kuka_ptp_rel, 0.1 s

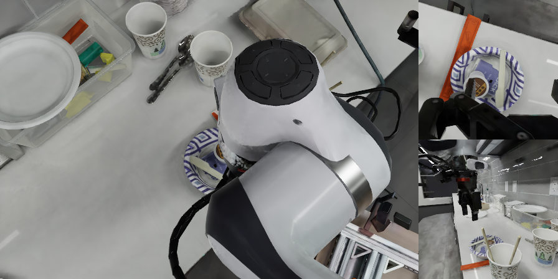R joints -19 -28 -8 -150 -5 123 -18, 337 -180 161, 0 0 -100, 10 99 0, 89. Camera 319 -20 768, 15 -29 -95, -90 -44 0

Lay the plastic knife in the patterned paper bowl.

END
